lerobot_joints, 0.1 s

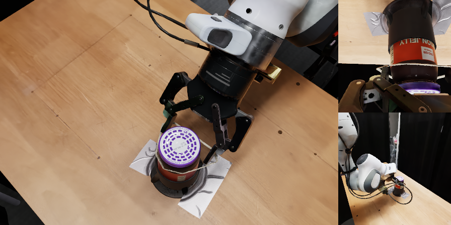R joints 29 35 -24 -133 -17 214 23, 650 113 108, 70 12 -70, -16 99 1, 83. Camera 796 236 597, -31 -34 -89, -74 67 0
{"j1.pos": 28.9, "j2.pos": 34.6, "j3.pos": -23.7, "j4.pos": -132.9, "j5.pos": -17.4, "j6.pos": 214.3, "j7.pos": 23.3, "grip.pos": 94}

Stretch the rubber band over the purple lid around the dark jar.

{"j1.pos": 32.8, "j2.pos": 36.2, "j3.pos": -26.1, "j4.pos": -138.4, "j5.pos": -11.5, "j6.pos": 223.6, "j7.pos": 20.7, "grip.pos": 94}
